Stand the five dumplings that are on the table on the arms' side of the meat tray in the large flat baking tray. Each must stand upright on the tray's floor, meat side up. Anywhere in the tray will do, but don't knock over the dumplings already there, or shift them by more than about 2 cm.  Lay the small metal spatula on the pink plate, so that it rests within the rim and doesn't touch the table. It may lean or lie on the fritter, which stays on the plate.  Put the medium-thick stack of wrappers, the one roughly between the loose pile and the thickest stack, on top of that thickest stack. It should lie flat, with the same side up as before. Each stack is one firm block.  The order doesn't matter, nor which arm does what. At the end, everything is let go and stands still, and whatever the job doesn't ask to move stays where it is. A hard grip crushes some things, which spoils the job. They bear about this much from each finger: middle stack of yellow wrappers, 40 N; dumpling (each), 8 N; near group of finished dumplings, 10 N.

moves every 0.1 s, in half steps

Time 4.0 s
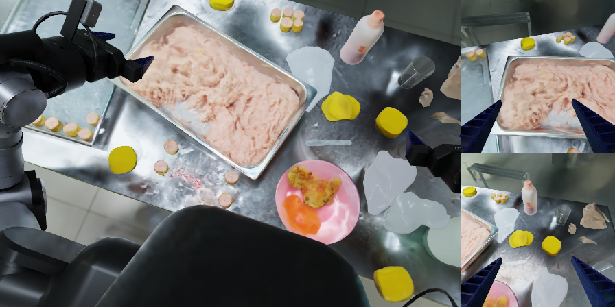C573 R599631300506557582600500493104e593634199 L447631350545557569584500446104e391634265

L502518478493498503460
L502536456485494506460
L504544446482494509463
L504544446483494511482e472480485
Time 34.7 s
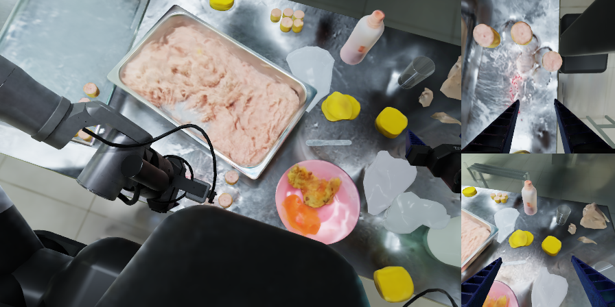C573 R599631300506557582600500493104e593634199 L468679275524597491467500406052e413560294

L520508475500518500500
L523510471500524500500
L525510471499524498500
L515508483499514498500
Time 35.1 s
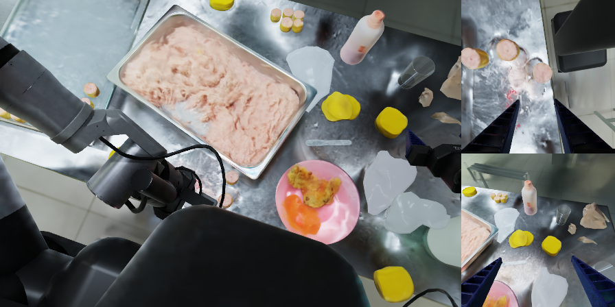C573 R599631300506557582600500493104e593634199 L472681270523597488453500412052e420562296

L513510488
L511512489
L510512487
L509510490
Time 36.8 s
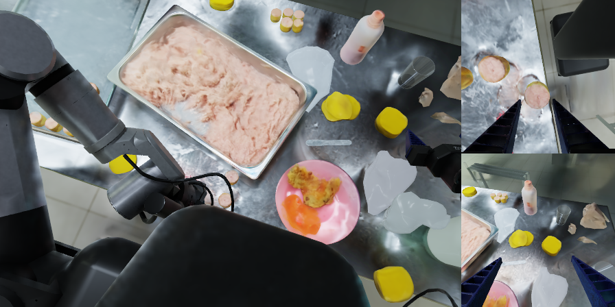C573 R599631300506557582600500493104e593634199 L478692265523596488453500412046e428576302

L509536494499500503495
L505526496e498540505
L504512498500500500495e486528503
L501504497499498498495
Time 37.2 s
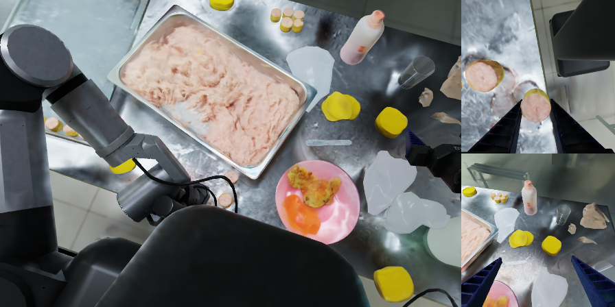C573 R599631300506557582600500493104e593634199 L479697264522597487452500412040e429583304

L501500502500500500495
L498500501500500500495
L500500500500500500495
L499500498500500500495
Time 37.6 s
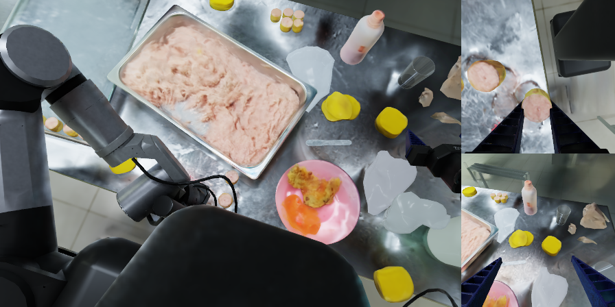C573 R599631300506557582600500493104e593634199 L479697265523597488452500412034e428583304

hold
hold
hold
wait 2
L500460500
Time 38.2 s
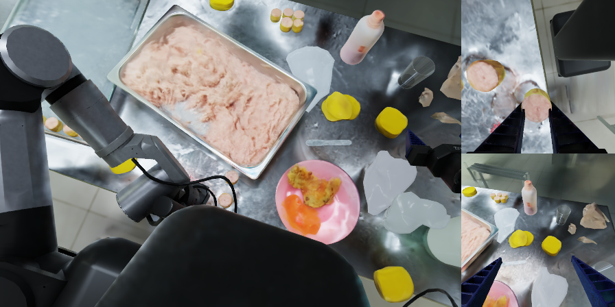C573 R599631300506557582600500493104e593634199 L478695264522597487453499412032e427581303

L500420500
L480406525
L452410546
L433424559
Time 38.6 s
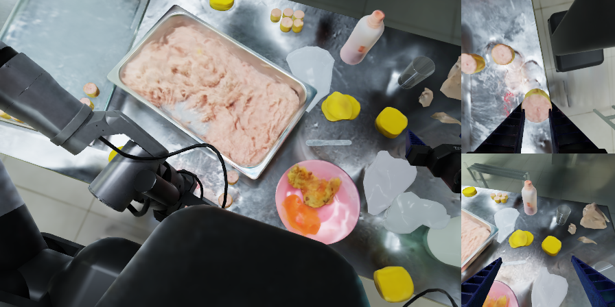C573 R599631300506557582600500493104e593634199 L471678270522597487451499413032e416563295

L429434564
L460464540
L492490518
hold
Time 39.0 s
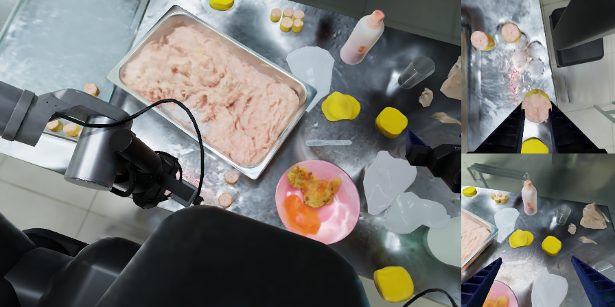C573 R599631300506557582600500493104e593634199 L464672276522597487452500412032e402557286

hold
hold
hold
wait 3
L484494515500482500500
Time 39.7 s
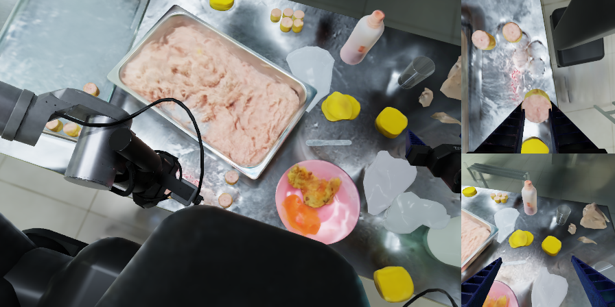C573 R599631300506557582600500493104e593634199 L463671277523597488454500411032e400558285

L466490529500466500500
L457490533500462500500
L458490534500462500500
L458492534500462500500
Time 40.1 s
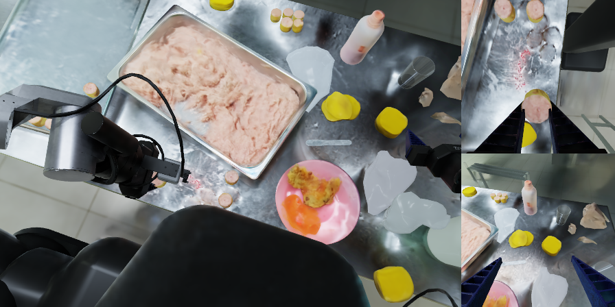C573 R599631300506557582600500493104e593634199 L455669284525597495480500402032e387562276

L460492534500462500500
L460492534500462500500
L459492536500462500500
L459492536500462500500
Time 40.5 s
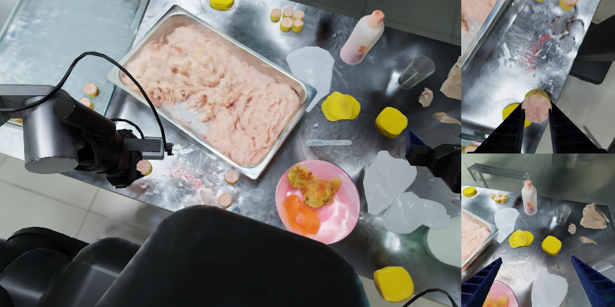C573 R599631300506557582600500493104e593634199 L446668291526597502508500400032e377569266

L459492536500462500500
L459494536500462500500
L459494536500462500500
L457494537500462500500
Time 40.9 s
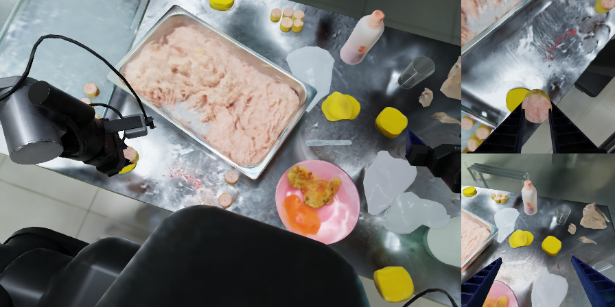C573 R599631300506557582600500493104e593634199 L437666298524597508535499406032e372575259

L455496538502462499500
L455498538501462502500
L456498535501462502500
L455496538501462502500e491520484
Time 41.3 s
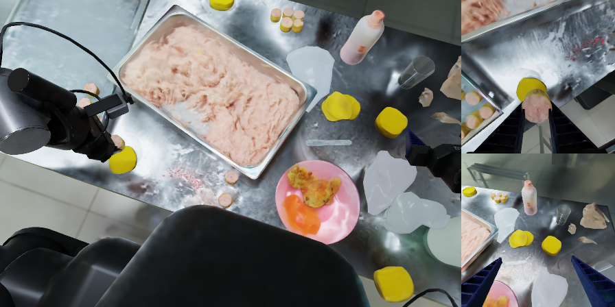C573 R599631300506557582600500493104e593634199 L428666306521597515560500420032e370578255

L454498536500462500500
L457498537502462499500
L454500536500462500500
L454500536500462500500
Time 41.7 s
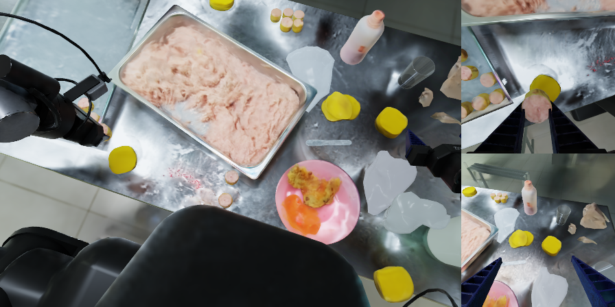C573 R599631300506557582600500493104e593634199 L419665313516596521580499440032e369581253

L454502536501462502500
L453504534499462503500
L453506534498462501500
L456506535500462500500
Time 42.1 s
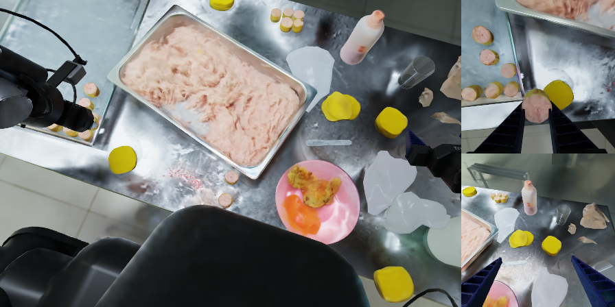C573 R599631300506557582600500493104e593634199 L410666320510597524594499466032e369580254

L456506535501462502500
L457506537501464502500
L457506537501464502500
L456508535500462500500
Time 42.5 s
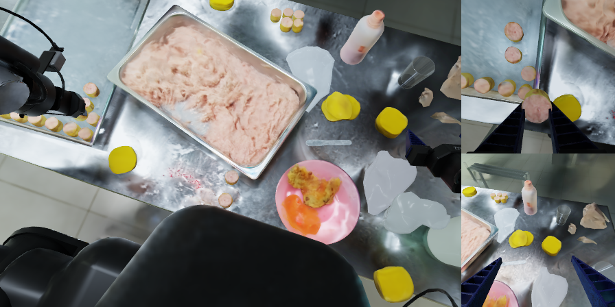C573 R599631300506557582600500493104e593634199 L401668328503597526600499493032e371577258

L456510535500462500500
L453514534501462502500
L455514533501464502500
L456518531498464501500
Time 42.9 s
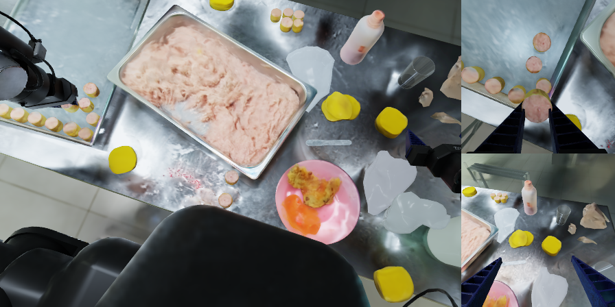C573 R599631300506557582600500493104e593634199 L393670335496597526598498520032e376572265

L454522531499462503500
L452524530499462503500
L453528528499462503500
L455532527499462503500
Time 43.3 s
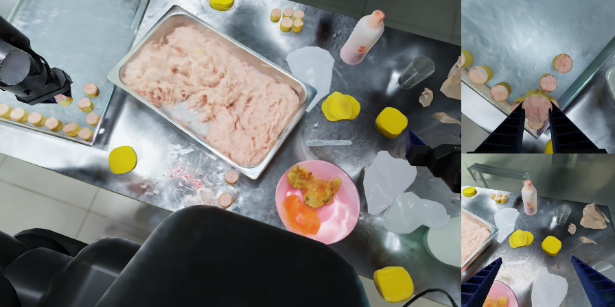C573 R599631300506557582600500493104e593634199 L385675341489597523588498547032e385566276

L458534524499464503500
L462538524499462503500
L468542522499462503500
L473548518501464502500
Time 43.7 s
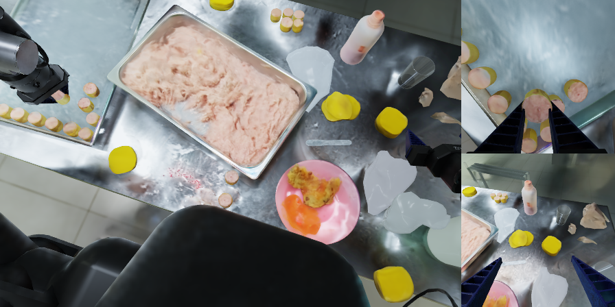C573 R599631300506557582600500493104e593634199 L378684346483597519571499570032e393570286

L476550514501464502500
L484550509499478503500
L490548506
L494538502
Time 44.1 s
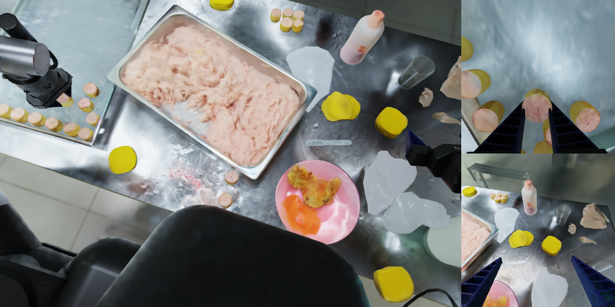C573 R599631300506557582600500493104e593634199 L375693348480597516561500579032e397578292

L497528499
L502516499500502500521
L502506499499502498521
L503502501499500498512
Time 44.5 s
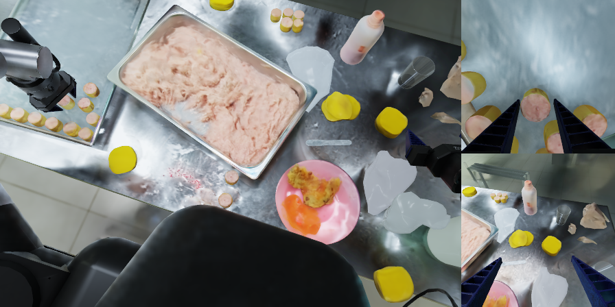C573 R599631300506557582600500493104e593634199 L375696348480597517562499578051e397580292

hold
hold
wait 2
L502462499
L502422499
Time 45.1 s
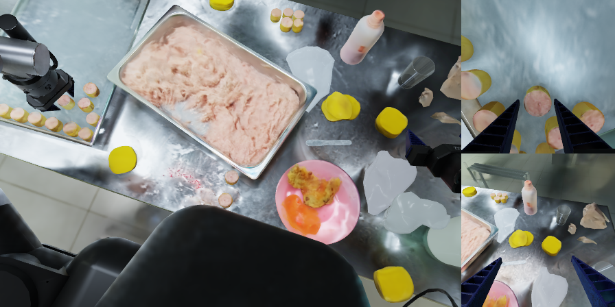C573 R599631300506557582600500493104e593634199 L375691348480597516562500579052e396577291

L529406486
L561412464
L586426452
L592436450
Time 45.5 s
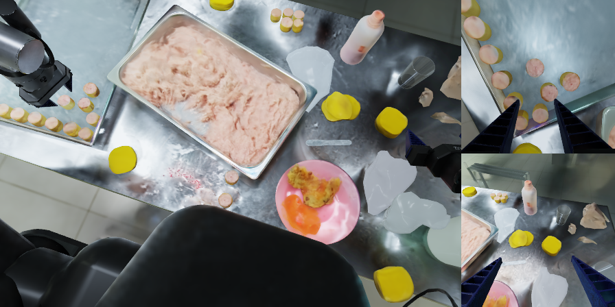C573 R599631300506557582600500493104e593634199 L386673340479596516561500579052e393563283

L556466468
L520490492
L497502497
hold
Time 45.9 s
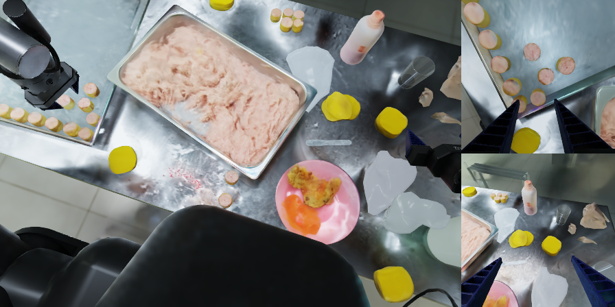C573 R599631300506557582600500493104e593634199 L391671338480597516562499579052e392559279

hold
L524500484500516500500
L547500468500534500500
L564502461499538498500
L564502461499538498500
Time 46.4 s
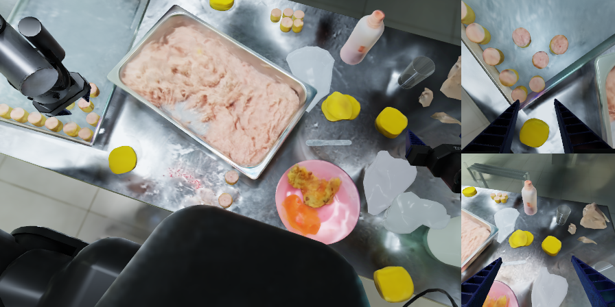C573 R599631300506557582600500493104e593634199 L400671332484597520578500563052e390558276

L562502462500538500500
L562502462500538500500
L564502461499538498500
L562502462499538498500
